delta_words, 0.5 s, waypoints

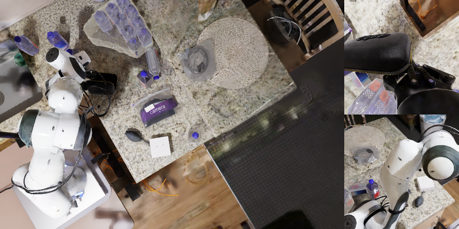R -421 1505 352, 22 97 -5, -96 23 14, 8. Camera 1570, 0 99 11, 100 0 0

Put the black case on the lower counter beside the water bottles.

R left 9 down 33 away 3 tipaway 1 close 8
